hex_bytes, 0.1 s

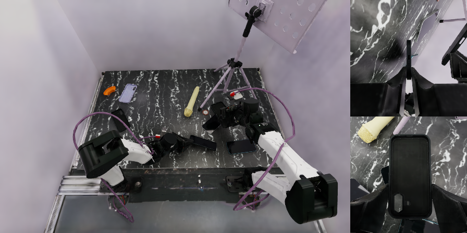R 241 722 425, -33 59 74, 92 3 39, 75. L 58 802 326, 63 52 58, 22 -83 51, 8. Camera 851, -2 86 51, 100 2 0

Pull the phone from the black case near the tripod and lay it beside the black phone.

8008008008008008009E77FC80A7FC800800800FFF
